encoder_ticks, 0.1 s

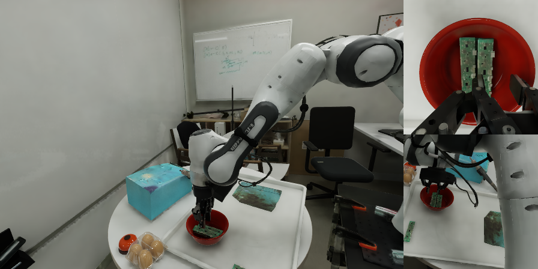R joints 29 46 -10 -98 13 144 12, 623 226 86, 0 1 -100, -3 100 1, 38. Camera 302 740 590, 50 -82 -27, -86 -51 -5
2379,2572,1935,927,2192,3686,2179,38

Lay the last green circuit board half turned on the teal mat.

2423,2496,1929,797,2191,3738,2215,38
